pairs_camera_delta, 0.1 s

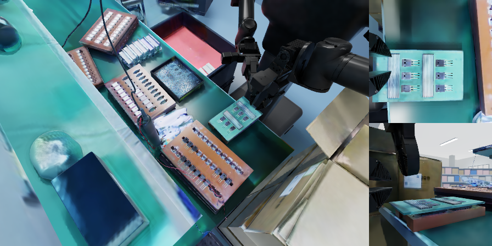R 291 -145 837, 0 89 -46, 1 46 89, 9. L 275 -72 764, -15 56 81, -60 -71 37, 21. Camera 757, -1 -46 -89

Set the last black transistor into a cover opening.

done
